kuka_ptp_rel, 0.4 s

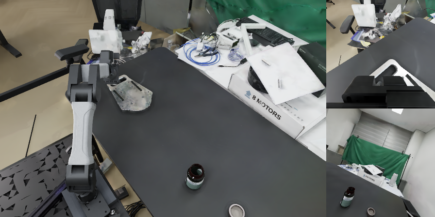R joints 52 147 111 -11 -1 0, 373 479 29, 40 55 -73, 80 -61 -2, 0. Camera 28 -381 862, 40 51 -76, 79 -62 0

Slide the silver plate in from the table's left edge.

PTP_REL {A1 -2.16, A2 -2.64, A3 -0.97, A4 -10.72, A5 0.07, A6 -0.13}
